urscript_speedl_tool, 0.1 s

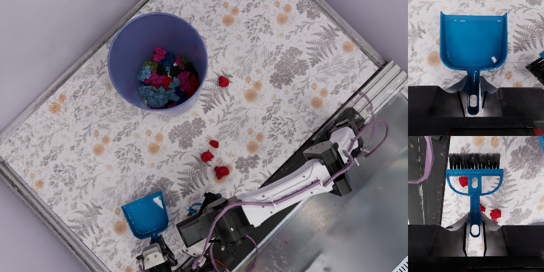R 26 833 -157, -12 97 -22, -89 -1 46, 18. L -145 889 -273, -32 54 78, 93 4 36, 21. Camera 970, 0 100 4, 100 0 0

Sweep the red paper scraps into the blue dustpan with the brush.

speedl(in_tool([-0.003, -0.001, -0.003, 0.00, 0.00, 0.00]), a=5) # right
rq_move(255) # right
speedl(in_tool([0.000, 0.000, 0.000, 0.04, 0.00, 0.02]), a=5) # left
rq_move(255) # left
